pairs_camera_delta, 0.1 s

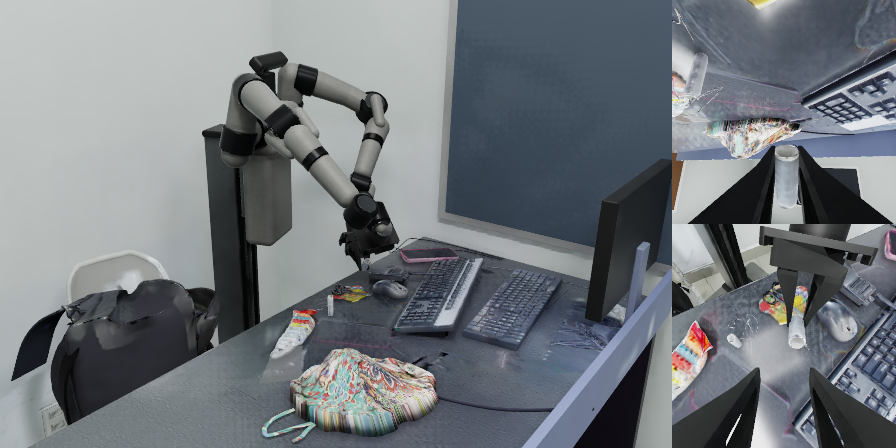R 83 72 1681, -19 51 84, 92 -20 33, 39. L 75 114 1781, 16 91 -39, 98 -8 20, 17. Camera 839, 0 -94 -34

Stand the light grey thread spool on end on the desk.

R: position x=+3 y=+0 z=+3 rotation rx=+3.1 ry=+6.7 rz=+7.1 grip=+2 | L: position x=-1 y=-1 z=-3 rotation rx=-0.4 ry=-0.1 rz=+0.1 grip=-15
